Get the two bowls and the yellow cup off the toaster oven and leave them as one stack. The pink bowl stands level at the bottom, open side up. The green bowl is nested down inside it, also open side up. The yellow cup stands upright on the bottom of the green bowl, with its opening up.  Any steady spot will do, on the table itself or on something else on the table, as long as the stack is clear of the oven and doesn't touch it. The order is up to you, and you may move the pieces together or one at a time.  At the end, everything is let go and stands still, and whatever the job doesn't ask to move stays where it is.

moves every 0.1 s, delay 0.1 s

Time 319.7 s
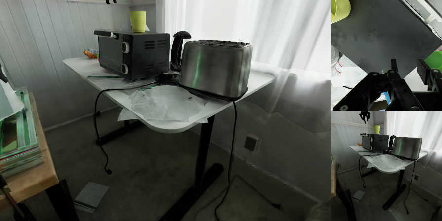C529 R435486485513599497402513515036e383403376

R556498440501496500500
R547505450501495500500
R539511459501495500500
R524513473501495499500
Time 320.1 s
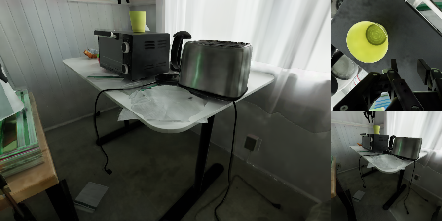C529 R453488467511599497402512515036e382401369

R514513484501496499500
R505505494501496499500
R501498499501495499500
R500493501501495499500
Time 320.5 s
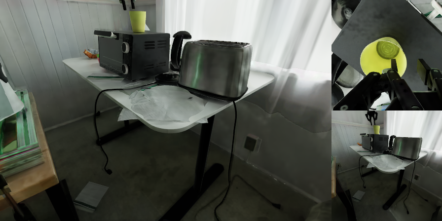C529 R458494461511599497402511515036e382401368

R500491502501496499500
R500491502501496499500
R500491502501496499500
R500493502501497499500
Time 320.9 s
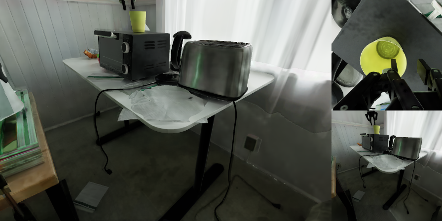C529 R458493461511599498402511513036e382401367

R500495501
R500498501
hold
hold
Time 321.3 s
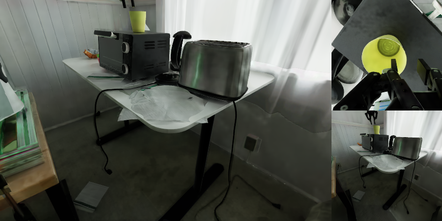C529 R459491461512599499401512511036e381401367

hold
R500507500
R500512500
R501521500
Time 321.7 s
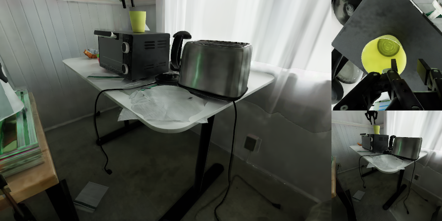C529 R458492461512599499401512511036e381401367

R502527501
R503525501
R504522502
R504514502499500500488
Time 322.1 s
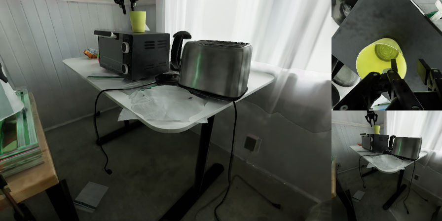C529 R458498460512599499401512511036e382401367

R504508503499500500488
R504504503499500500477
R504503503499500500486
R504503503499500500477
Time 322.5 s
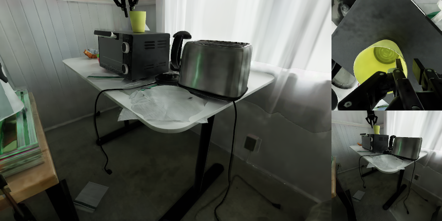C529 R458500460512599499401512511018e382401368

R504503503499500500488
R504502503499500499490
R503502503
R503502502
